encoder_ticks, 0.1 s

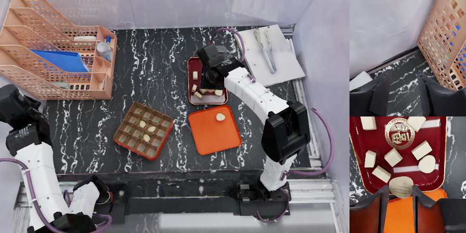R joints 28 113 92 -45 15 30, 406 -122 96, 46 -6 -88, -9 -100 2, 33. L joints 28 60 54 -22 -28 -22, 259 518 245, 47 78 -42, 88 -46 13, 40. Camera -10 23 894, 34 0 -94, -1 -100 -1
2365,3339,3094,1533,2217,2385,33,2367,2735,2666,1797,1730,1796,40

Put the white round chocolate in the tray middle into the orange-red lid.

2447,3233,2924,1584,2254,2474,22,2367,2735,2666,1797,1730,1796,40
